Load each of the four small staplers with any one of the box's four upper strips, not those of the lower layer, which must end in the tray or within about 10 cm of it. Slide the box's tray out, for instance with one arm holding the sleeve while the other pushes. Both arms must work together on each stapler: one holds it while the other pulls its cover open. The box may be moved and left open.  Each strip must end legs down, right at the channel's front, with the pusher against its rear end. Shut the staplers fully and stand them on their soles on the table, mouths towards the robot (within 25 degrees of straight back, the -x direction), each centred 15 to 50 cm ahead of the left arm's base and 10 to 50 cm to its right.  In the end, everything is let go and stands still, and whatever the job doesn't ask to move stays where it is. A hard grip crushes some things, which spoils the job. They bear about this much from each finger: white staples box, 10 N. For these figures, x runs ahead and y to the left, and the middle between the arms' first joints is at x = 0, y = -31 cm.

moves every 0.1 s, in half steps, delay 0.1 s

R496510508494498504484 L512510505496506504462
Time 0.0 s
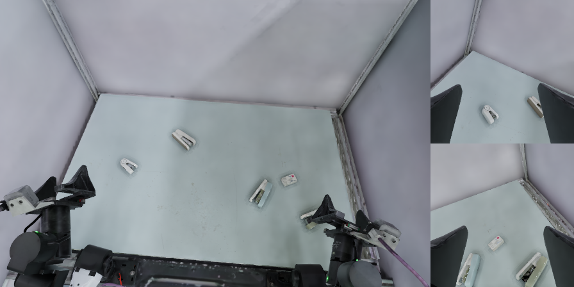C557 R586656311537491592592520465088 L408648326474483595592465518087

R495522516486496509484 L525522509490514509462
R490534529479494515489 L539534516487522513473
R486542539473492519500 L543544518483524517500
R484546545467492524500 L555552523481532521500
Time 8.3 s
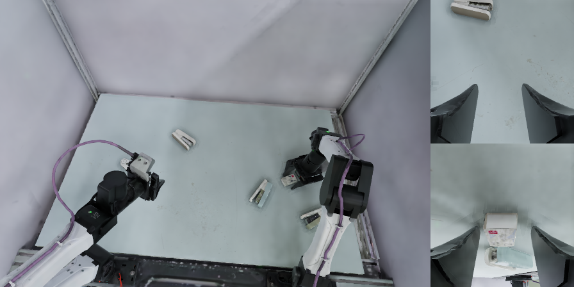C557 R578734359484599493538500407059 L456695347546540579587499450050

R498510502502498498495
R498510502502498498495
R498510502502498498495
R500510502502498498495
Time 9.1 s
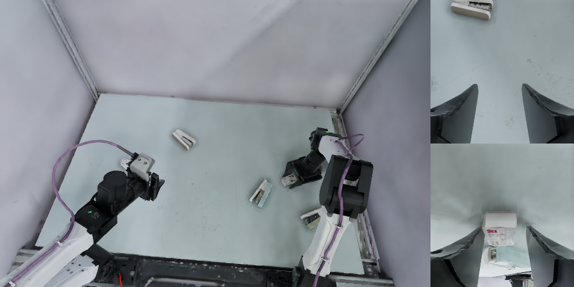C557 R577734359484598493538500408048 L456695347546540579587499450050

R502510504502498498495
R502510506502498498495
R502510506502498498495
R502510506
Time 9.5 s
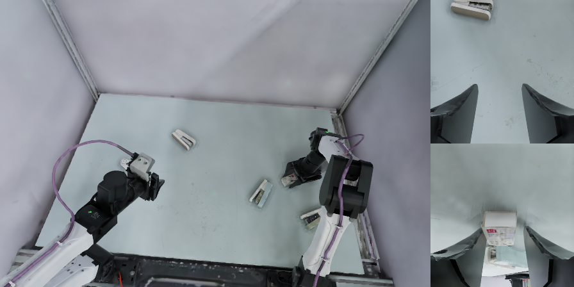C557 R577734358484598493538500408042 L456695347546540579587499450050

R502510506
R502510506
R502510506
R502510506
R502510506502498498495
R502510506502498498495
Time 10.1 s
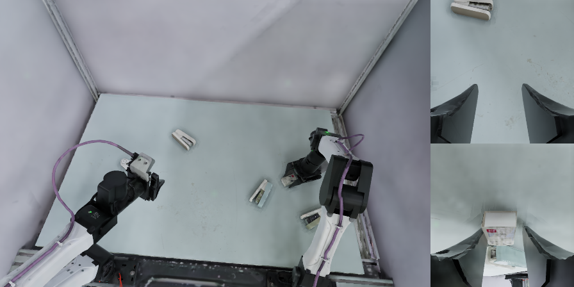C557 R577734358483598493538500408040 L456695347546540579587499450050

R502510506
R502510508
R502510508
R504510508
R504510508
R504510508
R504510508
R504510508
R502510508
R504510508502500498495
R504510508502500498495
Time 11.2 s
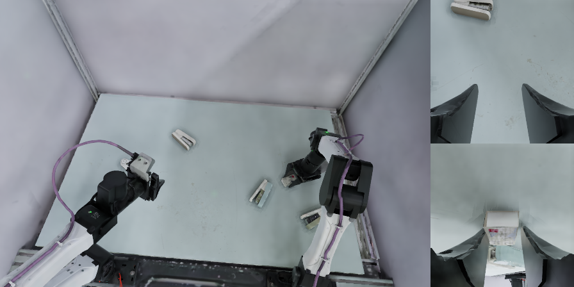C557 R577734358483598493538500408036 L456695347546540579587499450050

R504510508502500498495
R504510508
R504510508
R504510508
R504510508504500496495
R504510508504500496495
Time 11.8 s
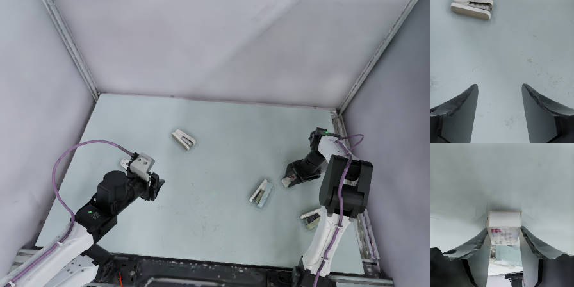C557 R577734358483598493538500408032 L456695347546540579587499450050

R504510508
R504510508504500498508
R504510508
R504502504502500498500
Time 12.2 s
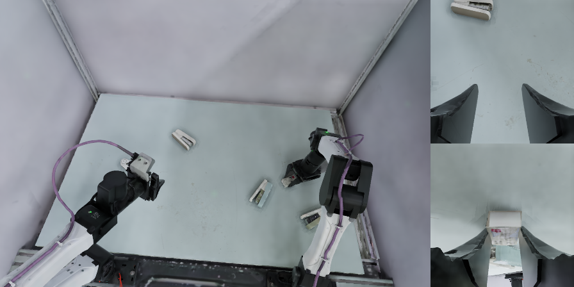C557 R577734358483598493538500408031 L456695347546540579587499450050

R502494502500500498500
R504488504
R504482508504500496500
R504482508
R504484508
R504484508
R504482508
R504482508
R504484508
R504482508
R504484508
R504484508
R504482508
R504484508
R504484508
R504482508
R502472502498500498500
R498462494494502498500
R486444507492504498500
R481428517490506499500
R472418538492508498500
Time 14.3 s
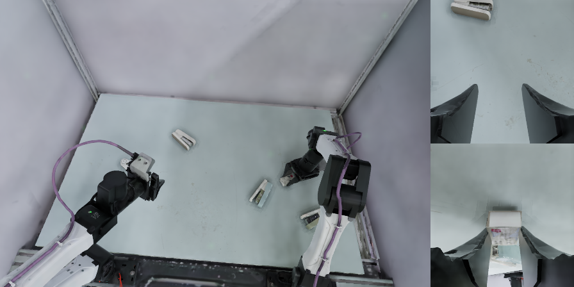C557 R574732360483598492540500408031 L456695347546540579587499450050

R462416544490508499500
R448430541490504499500
R440442533492500500500
R435452524492498500500
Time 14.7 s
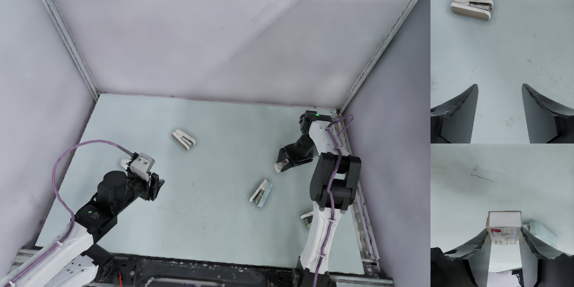C557 R567724371485599494540501409031 L456695347546540579587499450050

R433462516496494500500
R431470516500492498500
R429476512502490498500
R426488502502488500500
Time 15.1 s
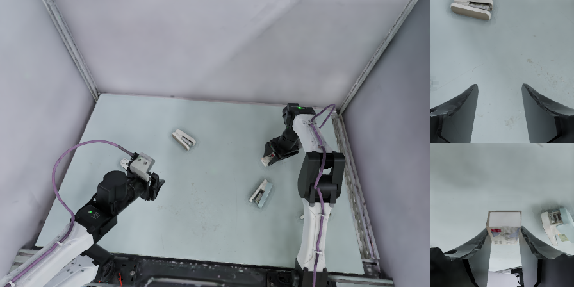C557 R555723376485599494547502412031 L456695347546540579587499450050

R428498494502488500500
R435504485502488500500
R449512477500490500500
R462512472500492500500
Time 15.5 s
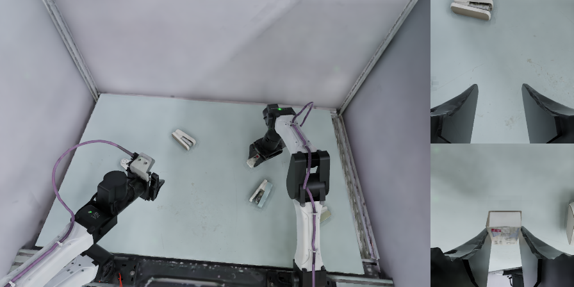C557 R541727374486599493556502417031 L456695347546540579587499450050

R477506475
R485494483504498500500
R490478493506500500500
R494464502508500500500
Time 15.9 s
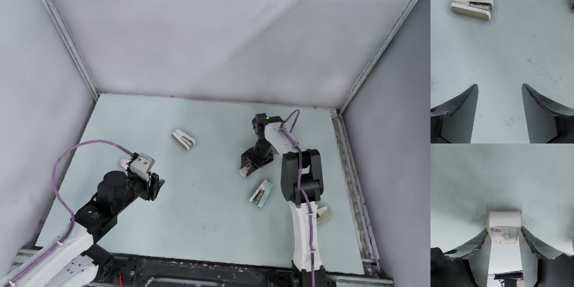C557 R536734369487599489560499420031 L456695347546540579587499450050

R494466496
R496470492504500500500
R495472490
R495476488502500498500
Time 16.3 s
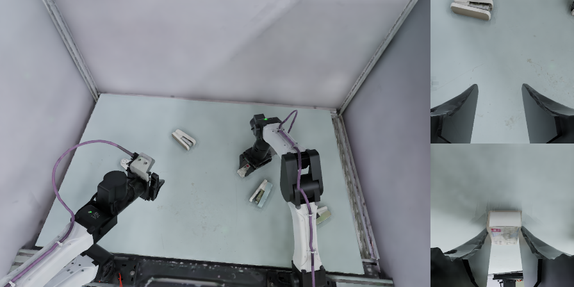C557 R534734369486599490561500421031 L456695347546540579587499450050

R493478484500498498500
R495480484
R497480486
R501480488
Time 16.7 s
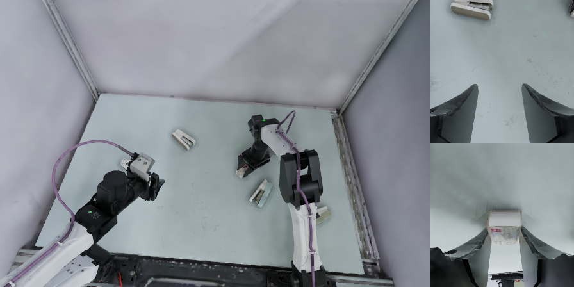C557 R532734368486599491562501422031 L456695347546540579587499450050

R503482490
R505480490
R505480490
R506482492
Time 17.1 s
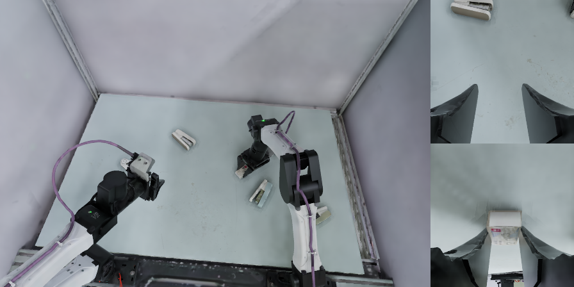C557 R532734367486599491562501422031 L456695347546540579587499450050

R506482496
R506482498
R508482498
R506482502
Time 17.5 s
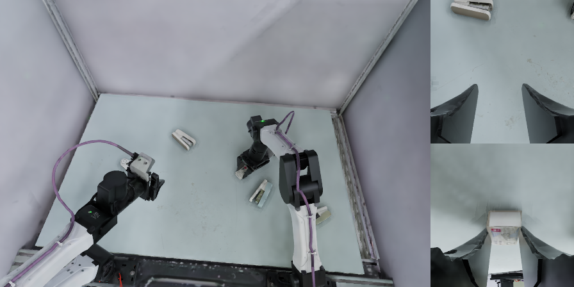C557 R532734366487599490562500422031 L456695347546540579587499450050

R504484504
R502488506
R502494506
R502498506
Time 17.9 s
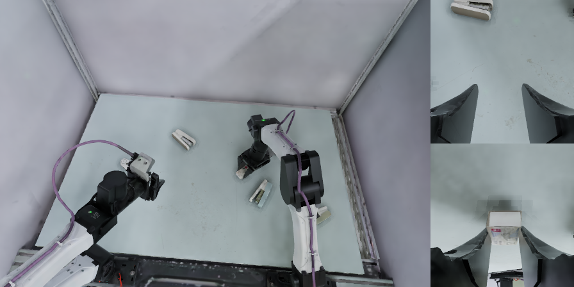C557 R532732366488599490562500422031 L456695347546540579587499450050

R500500506
R500500504
R498500504
R498500504
R498500504
R500500504
R500500504
R498500504
R498500504
R498500504
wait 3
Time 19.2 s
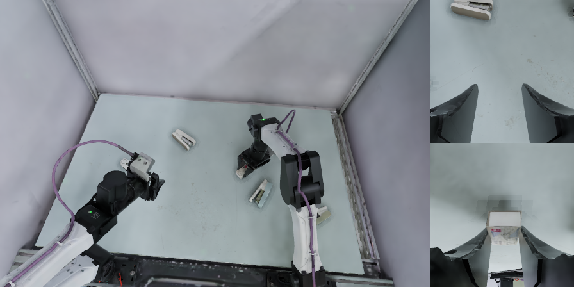C557 R532732366487599491562501422031 L456695347546540579587499450050

hold
R502504508506502494500
R507506514513506485500
R507502516523508473500
R507498514528508462500
R498490504534506456500
R494486500538506454500
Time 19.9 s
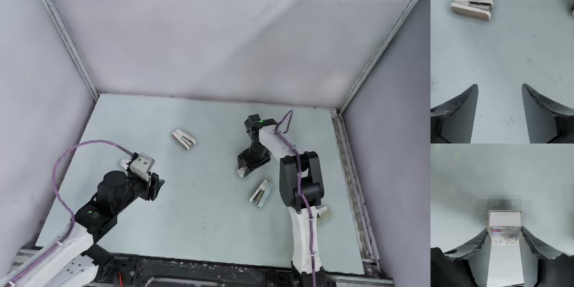C557 R533732368498600499560500420031 L456695347546540579587499450050

R496488494537506452500
R502492492537508450500
R508490494537508450500
R514486493537508448500
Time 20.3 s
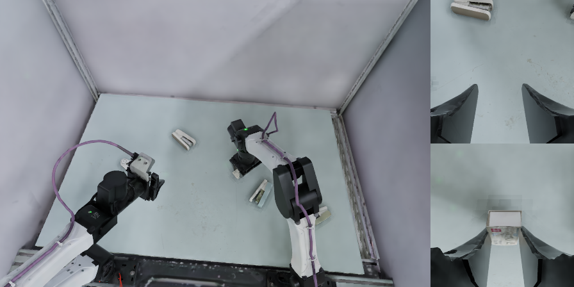C557 R529730366519597514560500420031 L456695347546540579587499450050

R516480495537508448500
R518476499539508448500
R518476495539508448500
R520476491539508446500
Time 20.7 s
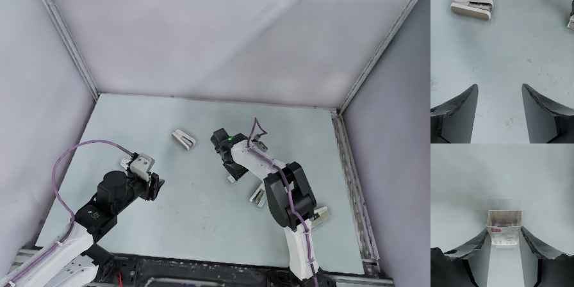C557 R527728364538588529560500420031 L456695347546540579587499450050

R519478487537506446500
R517480483537504446500
R517490481531504448500
R515500481525502451500
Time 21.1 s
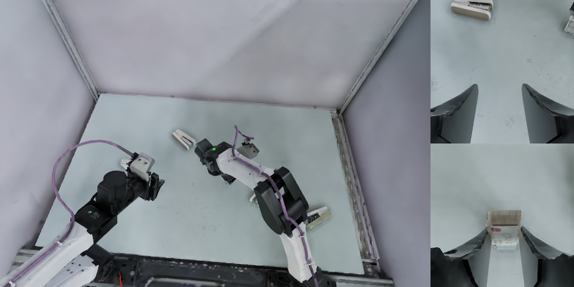C557 R524723363553573543560504420031 L456695347546540579587499450050

R513516485514500459500
R507522490506498470500
R512522491501498476500
R516516495501498480500
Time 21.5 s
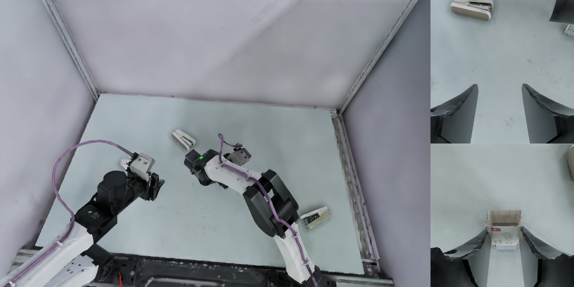C557 R522724361561563549560503420031 L456695347546540579587499450050

R514512499495496488500 L521490509510504495500
R512514499490494495500 L539478518518508491500
R510516501482492505500 L565480521521516489500
R508518502475490515500 L583486518523522487500
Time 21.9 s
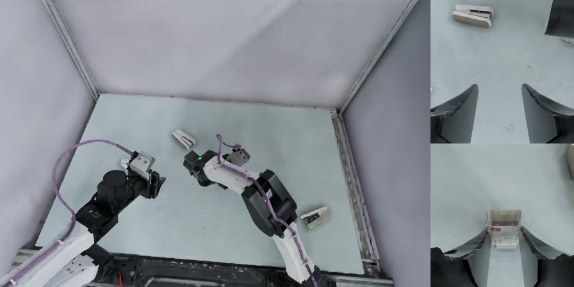C557 R522724361561563549561502421031 L458693349548535581586500449050

R512514503471490522500 L595500513521524487500
R518510501471492526500 L599506509521524485500
R514508497475492521500 L582498506519520487500
R512510493477492519500 L582496504519520485500
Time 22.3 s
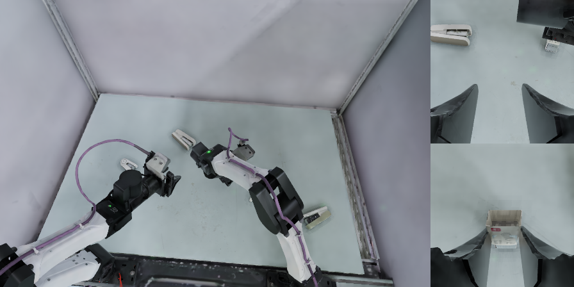C557 R523725363553574542561501421031 L471696351557529577580500440050

R512510493477490519500 L582502502517518487500
R514510493477492519500 L590516499513520489500
R520508495479494519500 L590530495510520491500
R522506497481494517500 L588524497510520491500
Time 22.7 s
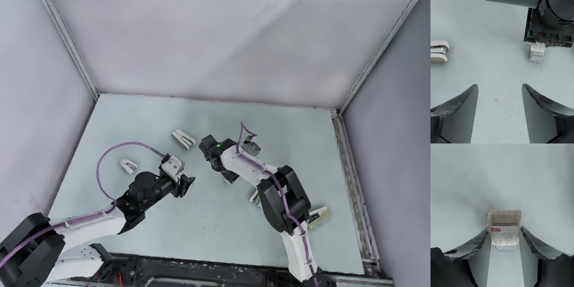C557 R525726363544582535562500422031 L483701352565525572574500433050

R518508497481494517500 L590516499509518489500
R514506495485494513500 L576498502511516489500
R514506497485494513500 L578494504511514489500
R516504499485494515500 L580502504509514489500
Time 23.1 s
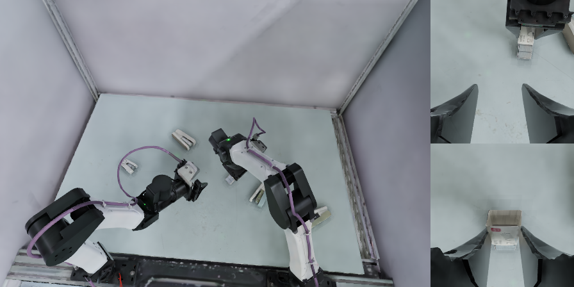C557 R527726364537588529561500421031 L494709352570525567569500428050

R518502503483494517500 L592516501508516492500
R516500503487496513500 L572514498506514494500
R512498505487494515500 L570514498506512494500
R508502502485494517500 L572510502508512492500
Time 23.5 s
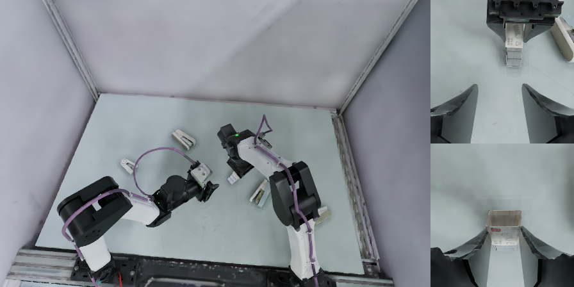C557 R530727365530592523561500420031 L504714354574524563565500424050

R508504500483494519500 L580514504506512492500
R508508496477494523500 L572524504504510496500
R508512492473492525500 L556520505502508496500
R501518488473490525500 L546510508504506496500
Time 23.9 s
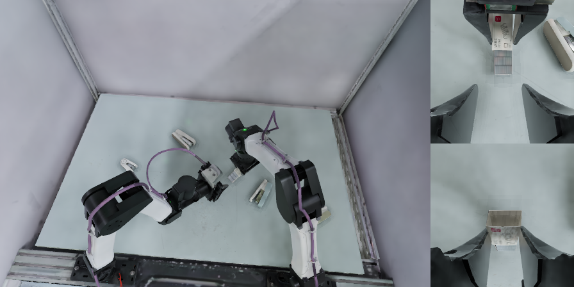C557 R531725367521596519560502420031 L513719356576522561562501422050

R499524484477490517500 L534502502504504496500
R495532478471490522500 L524498495502504496500
R491532476467488528500 L519494489502504496500
R495534484466490532500 L517492489502504496500
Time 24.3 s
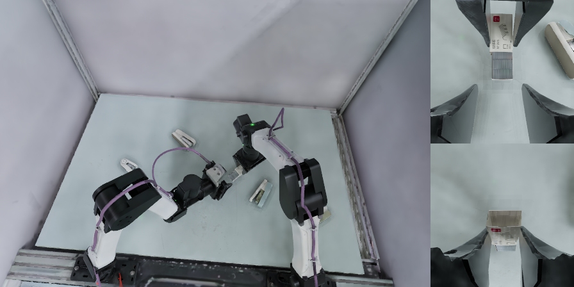C557 R531725367510599511561503421031 L516721358577522561562501421050

R503538486468494532500 L517492489
R503534486473494523500 L515494489
R499532482475494521500 L513496489
R497530484477492521500 L508498494
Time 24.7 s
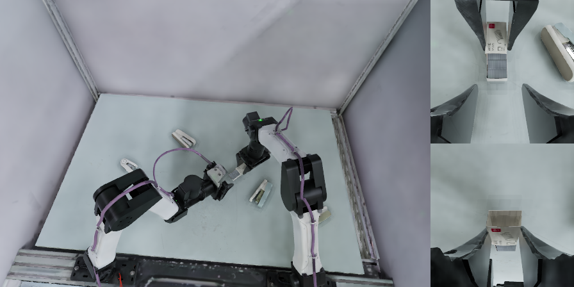C557 R532727368497600501560503420031 L518720357578520560561501421050

R497528486481494519500
R503530488483496513500
R507530490484498509500
R504526492488496505500
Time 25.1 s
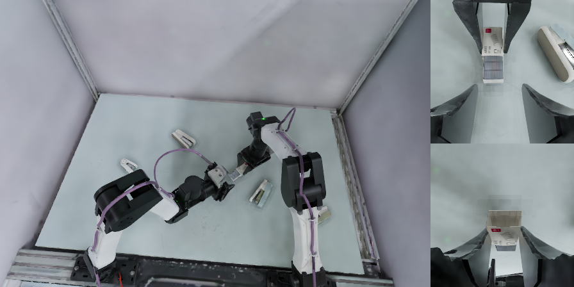C557 R532729368490599496561503421031 L518720356578520559560500420050

R501524490490496505500
R501522486490496503500
R501522486490496503500
R501522486490496503500
R501522486490496503500
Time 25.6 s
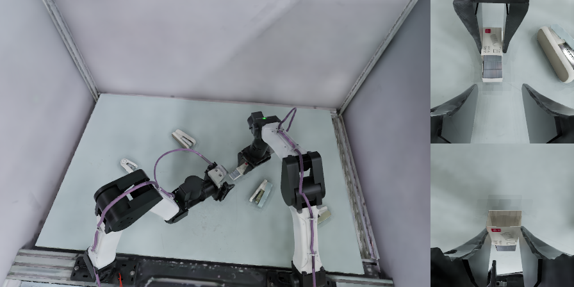C557 R532729368489599495561503420031 L518720356578520559560500420050

R501520488492496502500
R502512492494498502500
R502504496
hold
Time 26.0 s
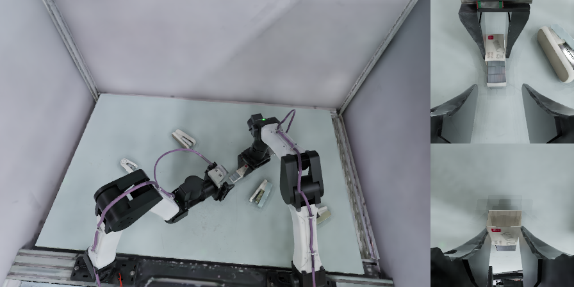C557 R532732367488599491562501421031 L518720356578520559560500420050

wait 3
L505512510502498500500
L511524519506494498500
L509524518506496498500
L505528514504496500500
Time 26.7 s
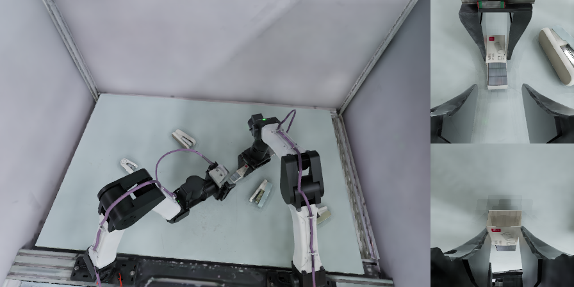C557 R532732367487599491562501421031 L520722358578519560561500421050

L502518508502498500500
L511508511
L513510513502498500500
L513510511
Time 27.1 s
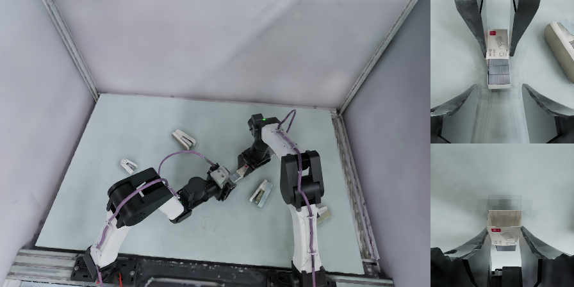C557 R532732367487599491562501421031 L521726359577519561562500421050

L511508511
L511510509
L508512508
L506514506
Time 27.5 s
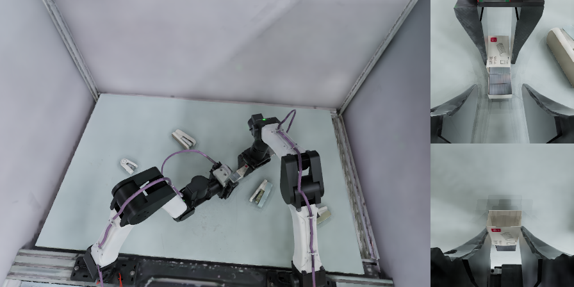C557 R532732367487599491562501421031 L523726361577517561562501422050

L506512506
L504512504
L502512502
L498516498496500506495
